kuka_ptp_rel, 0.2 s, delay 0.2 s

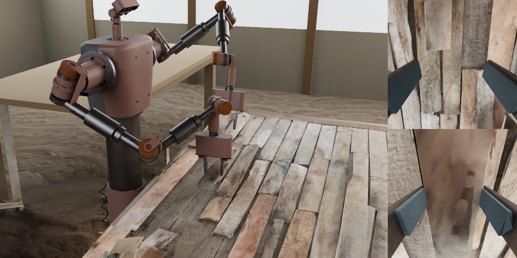R joints 153 -92 -136 -71 45 115 -40, 452 -91 77, 1 2 -100, 100 0 1, 59. L joints -38 71 46 -113 -126 38 25, 421 181 177, 0 -24 -97, -100 -1 0, 72. Camera 943 -1679 864, -32 88 -34, 94 34 0

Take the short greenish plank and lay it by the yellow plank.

R: PTP_REL {A1 -0.81, A2 9.93, A3 -3.90, A4 -6.32, A5 6.13, A6 -2.57, A7 0.20}
R: GRIP(17.6)
